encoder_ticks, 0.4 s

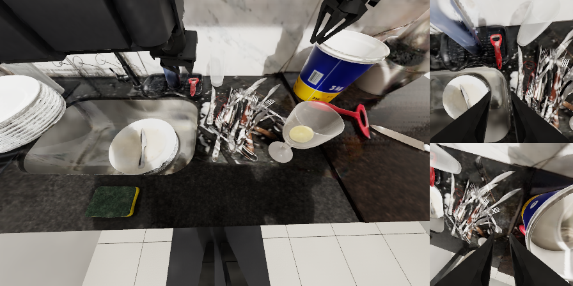R joints -114 45 111 -80 -116 -15 81, 635 -274 214, 7 17 -98, 28 -95 -14, 26. L joints 94 -29 -90 114 90 79 -68, 581 108 155, 43 -4 -90, -9 -100 0, 36. Torso joints 80. Base. Camera 215 25 357, 50 -2 -87, -1 -100 1
752,2561,3308,1138,732,1874,2965,26,3118,1712,1024,3346,3078,2951,1274,36,80,0,0,2048

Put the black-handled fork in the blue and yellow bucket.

752,2482,3319,1123,682,1727,2982,26,3119,1712,1024,3346,3078,2951,1274,36,80,0,0,2048
